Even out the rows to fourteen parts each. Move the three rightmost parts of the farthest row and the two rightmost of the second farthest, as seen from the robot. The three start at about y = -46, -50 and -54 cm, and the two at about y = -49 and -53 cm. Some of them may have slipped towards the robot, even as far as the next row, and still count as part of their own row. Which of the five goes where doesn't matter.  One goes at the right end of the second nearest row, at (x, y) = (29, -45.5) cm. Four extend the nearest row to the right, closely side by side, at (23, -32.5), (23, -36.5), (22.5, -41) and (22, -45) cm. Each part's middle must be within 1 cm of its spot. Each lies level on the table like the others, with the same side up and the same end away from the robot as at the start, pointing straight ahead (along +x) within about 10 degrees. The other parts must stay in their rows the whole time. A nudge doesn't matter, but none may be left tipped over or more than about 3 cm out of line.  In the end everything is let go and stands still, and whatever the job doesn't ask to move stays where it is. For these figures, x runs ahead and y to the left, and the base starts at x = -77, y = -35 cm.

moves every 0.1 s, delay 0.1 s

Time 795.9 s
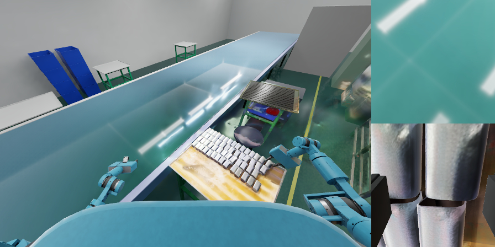C543 R647711369479595522564531430049e640634279 L394705371499567574600500501072e390657240 E500543

R508499508e501493509
R503499503e500497503
hold
hold
hold
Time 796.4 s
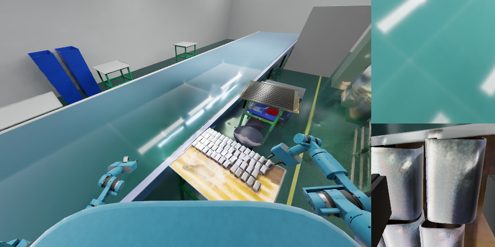C543 R649711371479595523564531429049e640631283 L394705371499567574600500501072e390657240 E500543

hold
R499503500500501501500
R500507499
R500508499
R499507499
R499506499
R499505500
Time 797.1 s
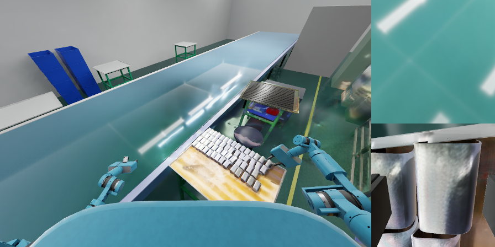C543 R650715370479595523563531429049e640631283 L394705371499567574600500501072e390657240 E500543

R500503500
R500503500
R500504500
R500503500
R499503500
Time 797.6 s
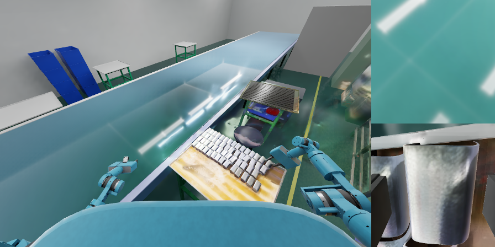C543 R650717370479595523563531429049e639631284 L394705371499567574600500501072e390657240 E500543

R499503500
R500502500
R500502500
R500502500
R500501500
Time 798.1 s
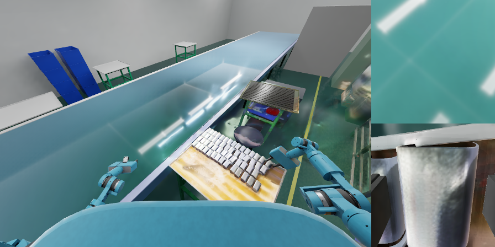C543 R650719370479595523563531429049e639631284 L394705371499567574600500501072e390657240 E500543

R499501500
R500502500
R500502500
R500502500
hold
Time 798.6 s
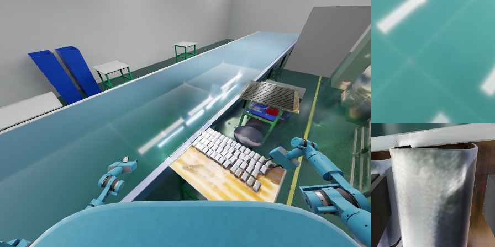C543 R650720370479595523563531429049e638631285 L394705371499567574600500501072e390657240 E500543

R500501500
R500502500
R499502500
hold
hold
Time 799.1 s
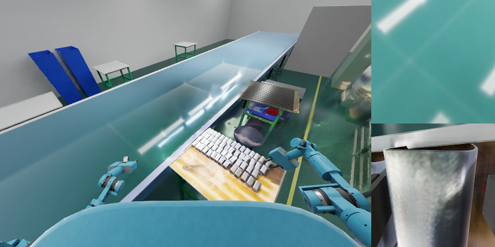C543 R650721370479595523563531429049e638631285 L394705371499567574600500501072e390657240 E500543

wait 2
R500499501501500500495
R500499500500500500495
R500500499500500500494
R500499501501500500494
R500499500500500500494
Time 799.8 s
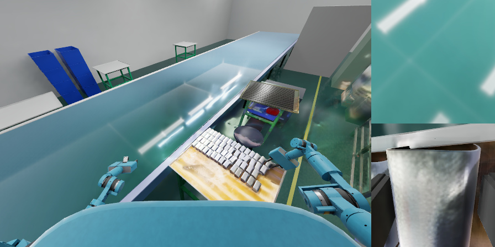C543 R649721370479595523563531429042e638631285 L394705371499567574600500501072e390657240 E500543

R500500500500500500494
R501499501500501500494
R500499500500500500494
R500500500500500500495
R500500499500500500495
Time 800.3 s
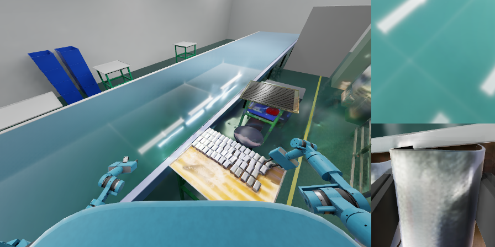C543 R649721370479595523563531429038e638631284 L394705371499567574600500501072e390657240 E500543

R502493499500500500507
R505488499
R503473499
R502460499
R492458493
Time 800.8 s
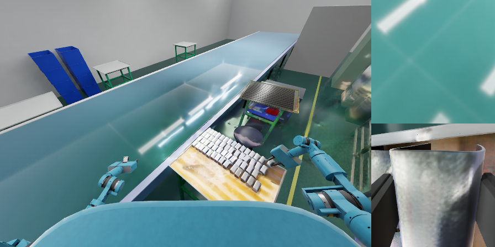C543 R650710370478595523563531429038e641632282 L394705371499567574600500501072e390657240 E500543

R481457487
R488476492
R497495498
hold
hold
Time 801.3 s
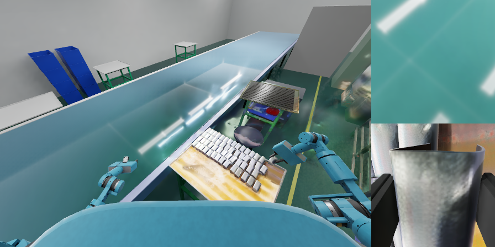C543 R645699367478595523563532429038e643635273 L394705371499567574600500501072e390657240 E500543

hold
R496504494e499503493
R485513478500497499500e498513477
R473521459500494499500e496521459
R466524448499494500500e495522449
R467520449499495500500e496517452
R478511465500496501500e497510467
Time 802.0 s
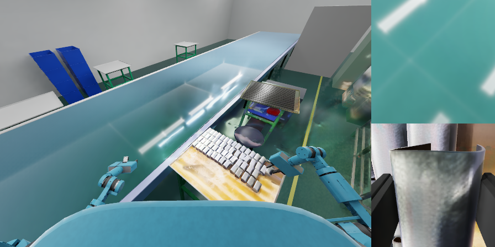C543 R632708347478595522568531434038e642642259 L394705371499567574600500501072e390657240 E500543

R491504485e499503487
R498500497
hold
hold
hold
